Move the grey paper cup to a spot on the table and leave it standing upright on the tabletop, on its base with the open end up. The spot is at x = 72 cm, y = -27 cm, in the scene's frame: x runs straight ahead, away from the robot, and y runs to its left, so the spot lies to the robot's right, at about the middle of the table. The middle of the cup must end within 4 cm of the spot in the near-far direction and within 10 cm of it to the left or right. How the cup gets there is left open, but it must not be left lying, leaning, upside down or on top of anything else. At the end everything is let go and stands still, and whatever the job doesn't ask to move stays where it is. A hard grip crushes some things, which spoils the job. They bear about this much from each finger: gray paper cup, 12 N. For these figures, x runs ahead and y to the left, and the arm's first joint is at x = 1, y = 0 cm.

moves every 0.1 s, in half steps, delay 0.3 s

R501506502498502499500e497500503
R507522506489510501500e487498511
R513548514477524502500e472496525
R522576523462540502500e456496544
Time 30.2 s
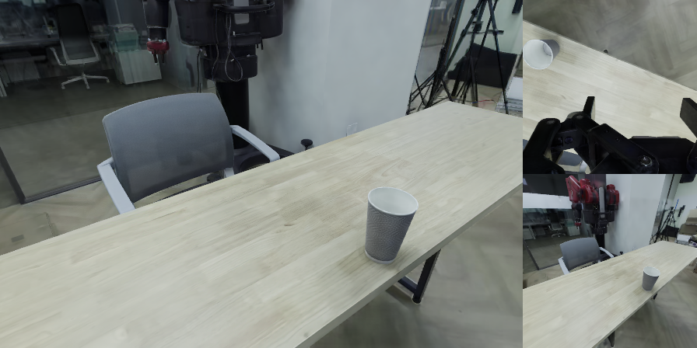C530 R529501314495600500443497418084e626416240

R532604532449556502500e442496564
R539624538437572503500e433500587
R544636544427584506500e432506607
R546640551421596508500e435514625
R548640558416606511500e445526640
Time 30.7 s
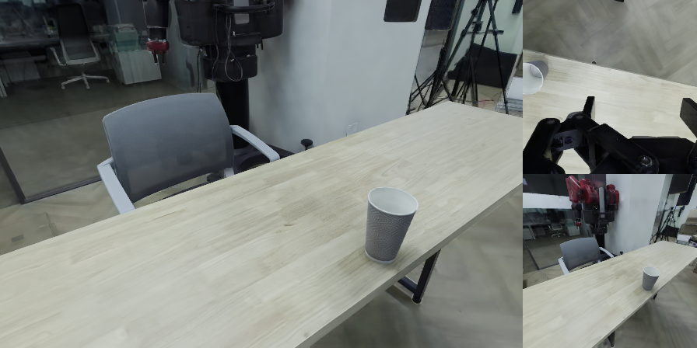C530 R532511317492598484429483432084e620416246

R551638567413614512500e460536653
R558634579413620514500e477548660
R566630590412624516500e500560665
R574626598413626521500e524572663
R581622602417624522500e543580654
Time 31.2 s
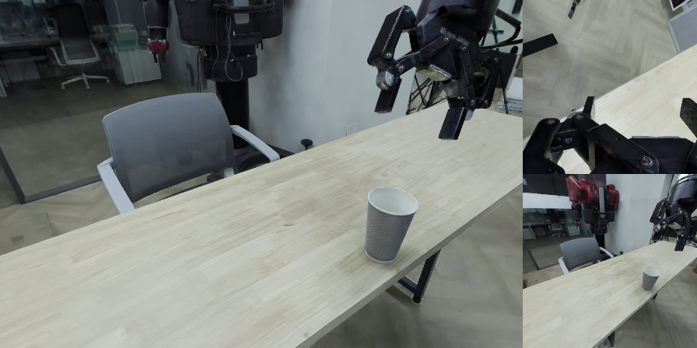C530 R542537328463580453409458501084e611419268

R588616605422620523500e558586639
R598612601429614523500e569588622
R602604594437606523500e574586605
R603594582446594522500e574580584
R593580566455580520500e567570565
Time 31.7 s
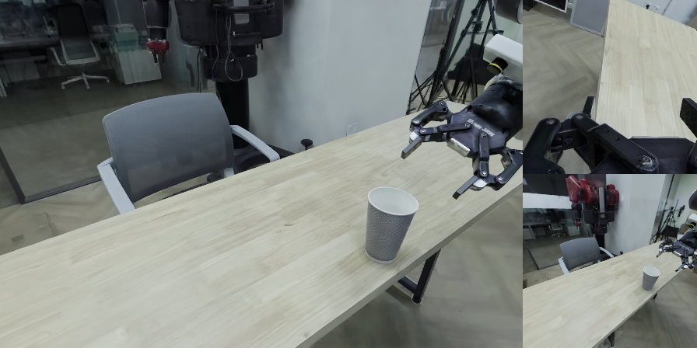C530 R559562346419551469450470581084e616431295

R575560551464562517500e553556547
R550538535473542513500e535538529
R524514524483524510500e518520516
R506498516490512505500
R499490512493506504500
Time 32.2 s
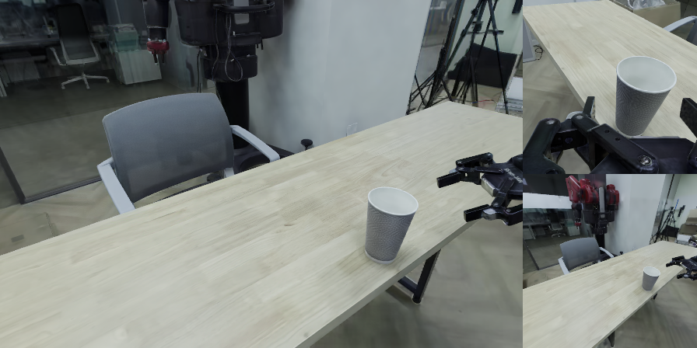C530 R577579358407537503500493600084e628444310

R495488509494504505500
R496488507495504503500
R497490503495504503500
R497492503
R498492501
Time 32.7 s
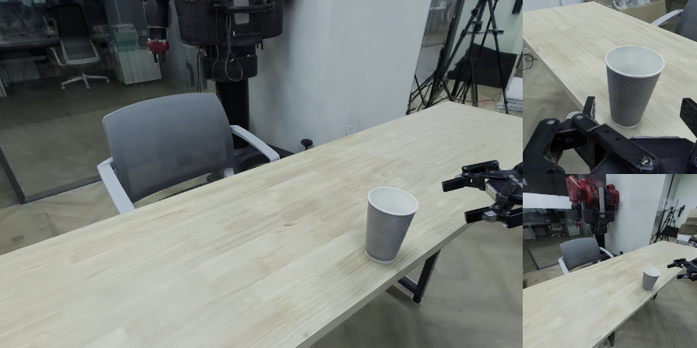C530 R580582360407535509509498600084e630447312

R498494499
R501496498
R502496499
R502496499
R502496499
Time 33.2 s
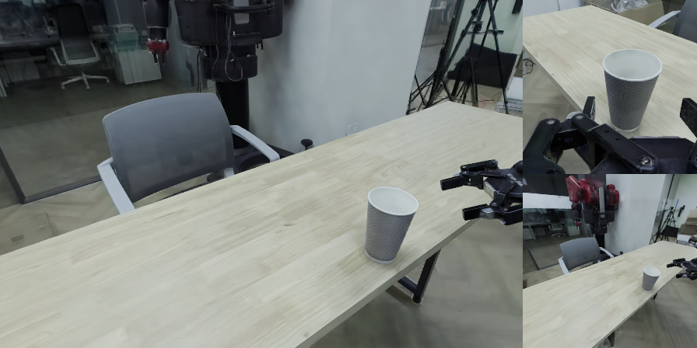C530 R579581361407534510511501599084e630447312

R502496499
R501496498
R499498496
R499498496
R499500496
R499500496
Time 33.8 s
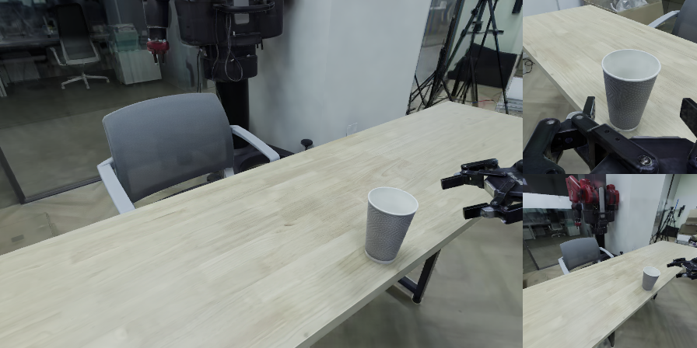C530 R580581361407534510511500599084e630447312

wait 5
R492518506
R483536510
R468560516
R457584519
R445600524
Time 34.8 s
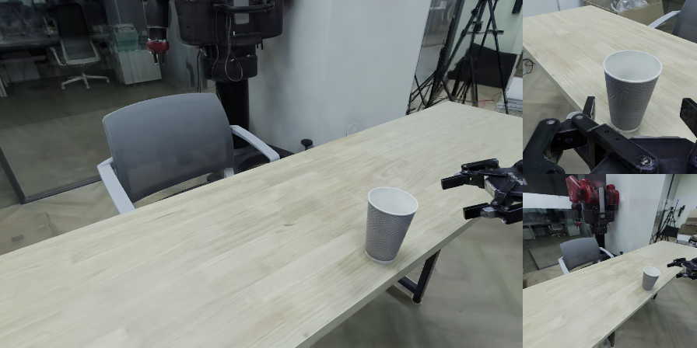C530 R579581361407534510511501599084e629447312

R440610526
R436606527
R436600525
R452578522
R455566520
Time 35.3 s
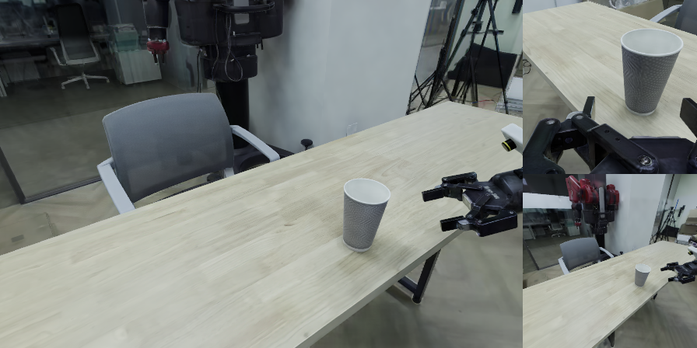C530 R571590362407534510512502599084e627453317

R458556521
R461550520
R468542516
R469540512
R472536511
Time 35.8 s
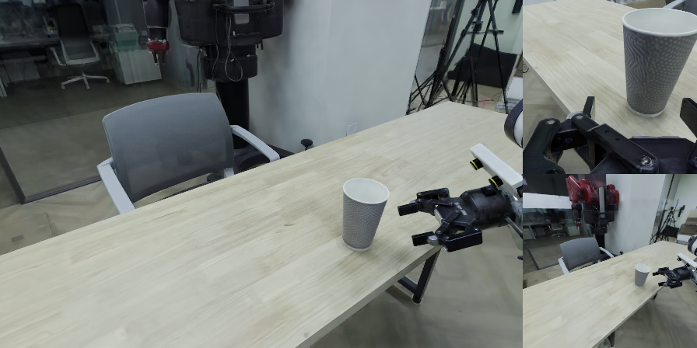C530 R563599364407534510511503599084e623462322

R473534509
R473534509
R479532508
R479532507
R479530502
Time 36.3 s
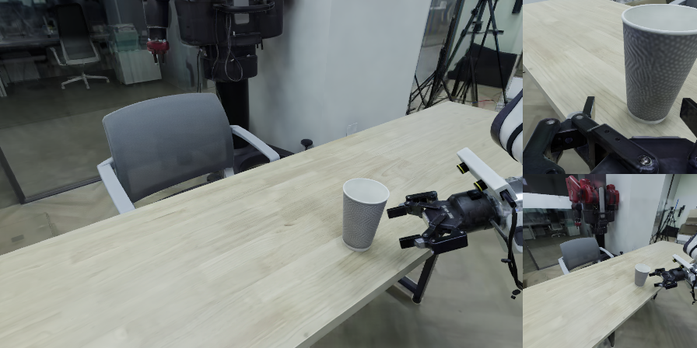C530 R558601365407534510511502599084e621464323

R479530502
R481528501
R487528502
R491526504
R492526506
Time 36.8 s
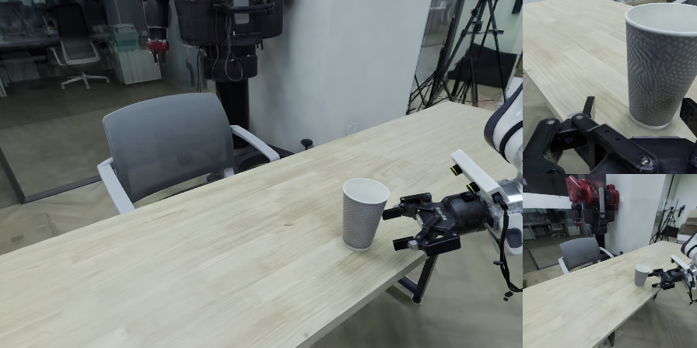C530 R556602365407534510511502599084e620465323

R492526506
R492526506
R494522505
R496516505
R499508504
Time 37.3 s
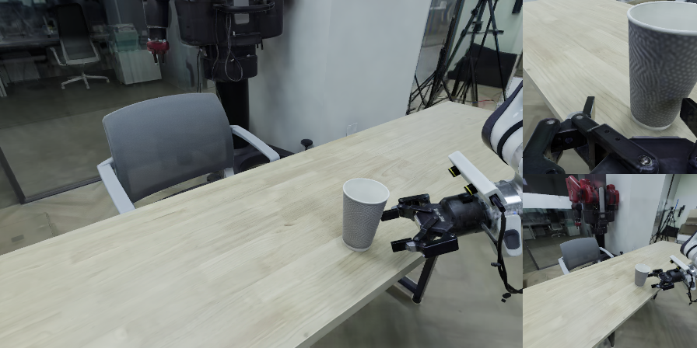C530 R555603365407535510511502599084e620466323

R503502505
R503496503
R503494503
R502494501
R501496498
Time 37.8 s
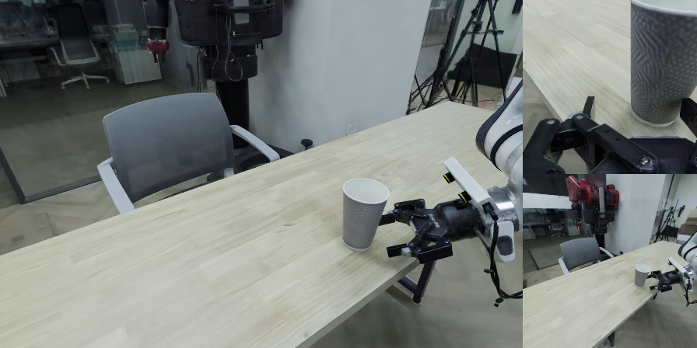C530 R554606365407535510510500599084e620469324

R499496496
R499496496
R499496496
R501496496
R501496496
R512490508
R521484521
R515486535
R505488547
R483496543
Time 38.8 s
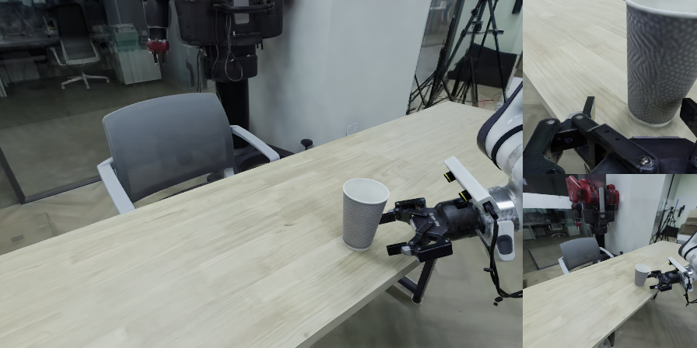C530 R554606366407534511511500599084e621469324

R468502532
R458510521494496500500
R464514510494496498500
R467518507494498498500
R471520506
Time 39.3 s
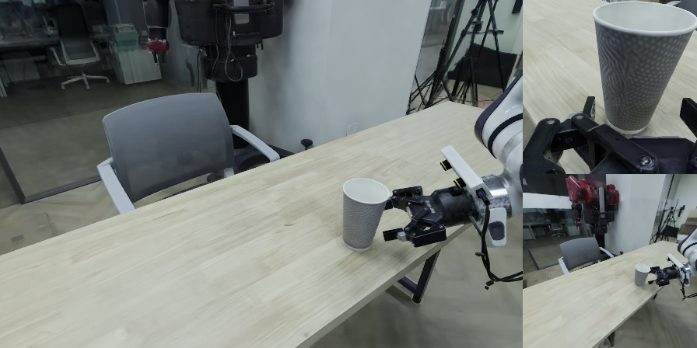C530 R554603373407534512512498599084e621468324

R473520507
R474518509
R479518508
R479516507
R480516505
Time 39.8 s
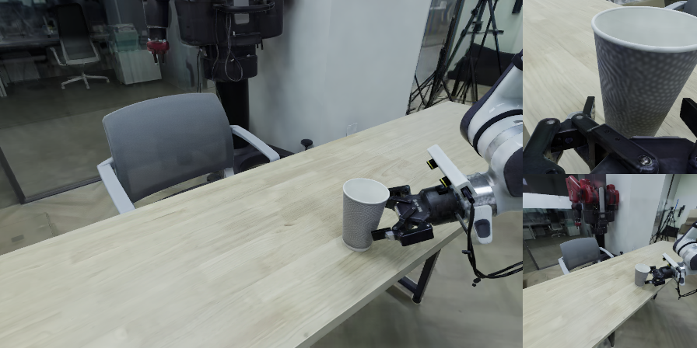C530 R548603373407534510510498599084e618469325

R479516502
R482516503
R488516505
R492514506
R494514507
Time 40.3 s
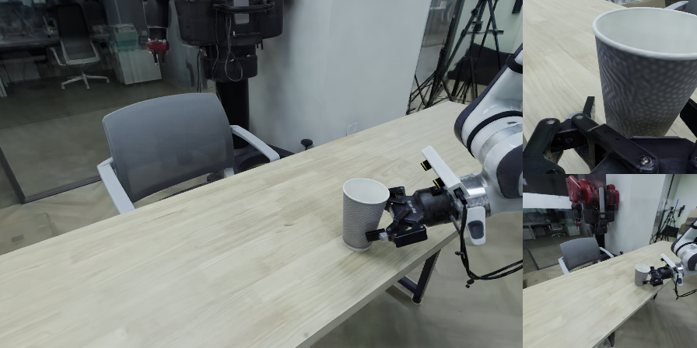C530 R546604373407534510510498599084e617470325

R493514508
R493514508
R494512507
R496510505
R499506502
hold
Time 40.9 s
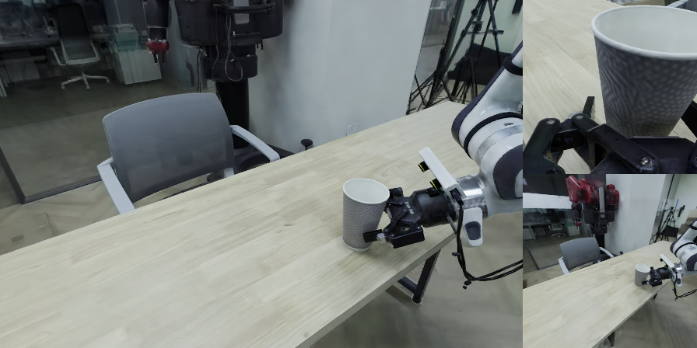C530 R545604373407534510511499599084e617470325

hold
R504498499
hold
hold
R499496498
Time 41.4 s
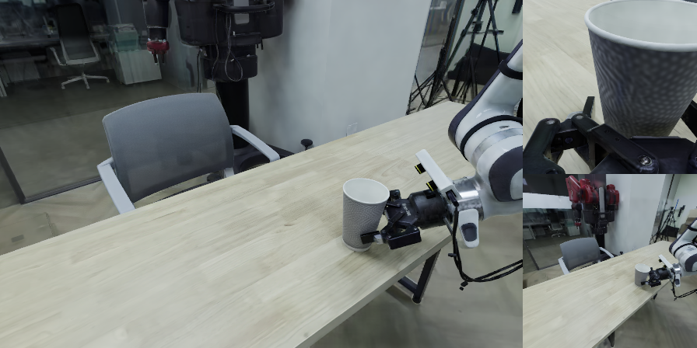C530 R544606374407535510511500599084e616472325

R499496498
R501496498
R500496500
R500496500
R500496500
R500496500499500502493
R500496500499500502493
R500496500499500502495
R500496500
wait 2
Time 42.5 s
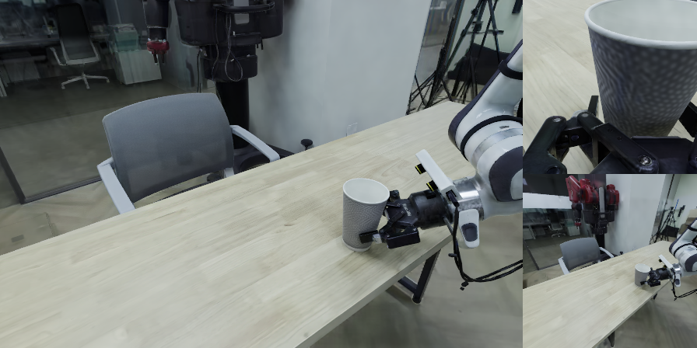C530 R544606374407535510511500599077e616472325

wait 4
R501484498
R501472498
R501452498
R500436494
R501426490
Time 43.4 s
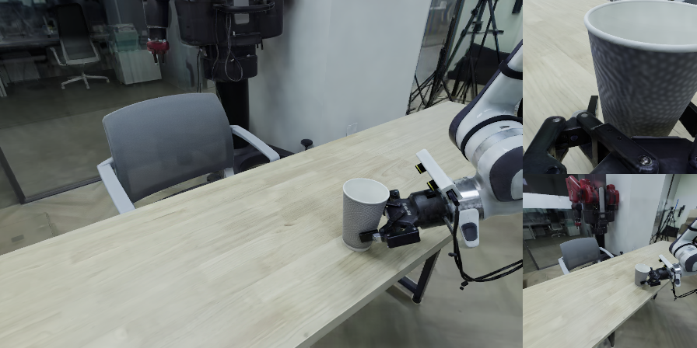C530 R544605374407534510511501599078e616471325

R502422486
R501432482
R500444479
R500464479
R499480481
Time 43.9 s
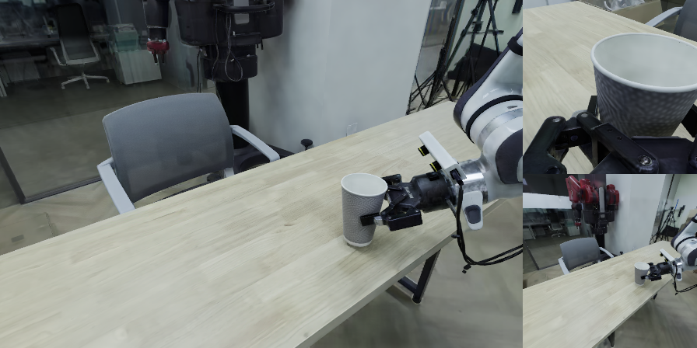C530 R544597376406533511512500599078e616465323

R499492481
R499496483
R498498485
R498496487
R498496491
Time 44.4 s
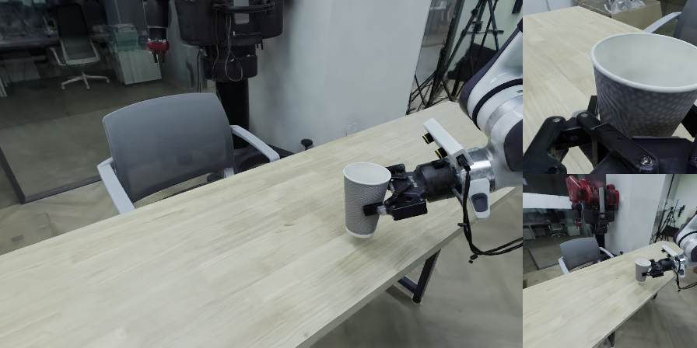C530 R544590375406534511512501599078e616459320

R500496494
R503498497
hold
R504502499
R502504501
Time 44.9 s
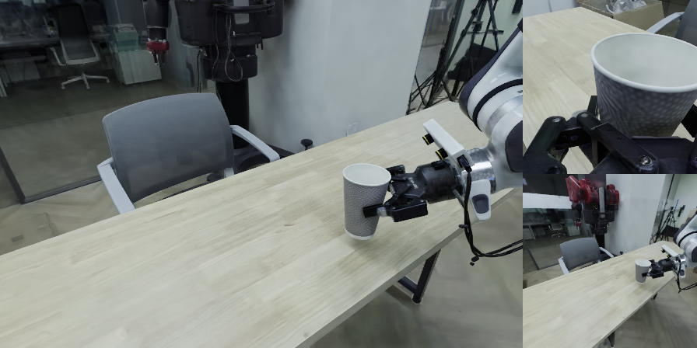C530 R544590374406533510511501599078e616458320

hold
hold
hold
R503504520502502499500e499508504
R509512569502512499500e501522513
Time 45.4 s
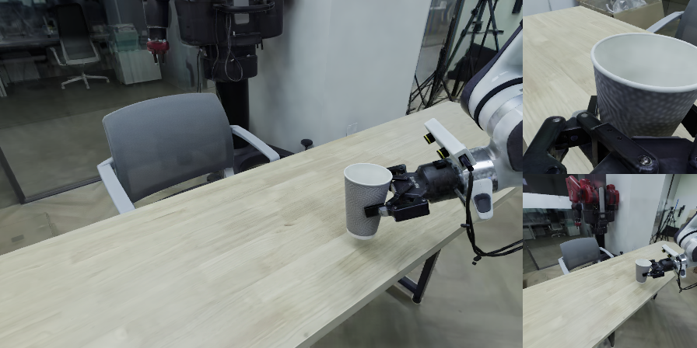C530 R544589373407534510511501599078e616458319

R520520639503526497500e500546523
R533526711503542497500e501572534
R544534758500554500500e500600544
R530536700499540504500e497592539
R536540698498542508500e497604541
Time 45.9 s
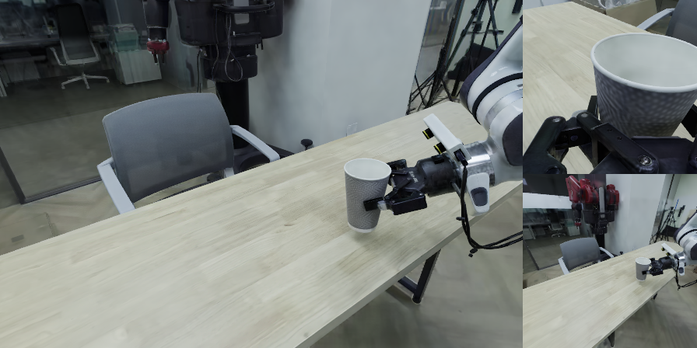C530 R547589382408537516517499599078e617459320

R543542691498544508500e495610538
R548538689497546510500e494608534
R538532650497536510500e494594527
R520530597498524508500e492572521
R507530554498514506500
